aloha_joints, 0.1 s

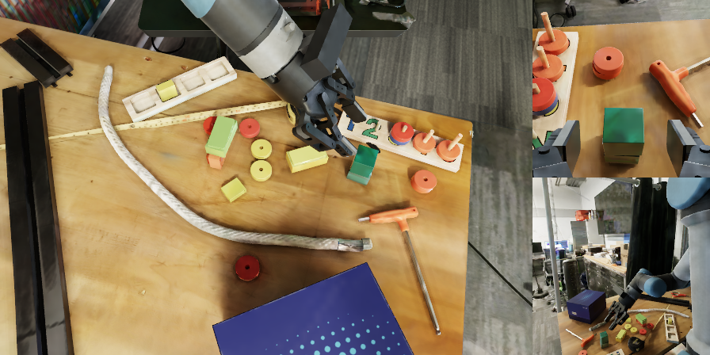R joints -207 -81 136 -136 -45 -101, 469 105 112, 24 68 -70, 94 -34 0, 53. Camera 774 -14 559, -45 0 -89, -1 100 0
[-3.621, -1.417, 2.367, -2.377, -0.777, -1.766, 0.63]

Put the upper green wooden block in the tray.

[-3.589, -1.344, 2.386, -2.512, -0.772, -1.706, 0.63]
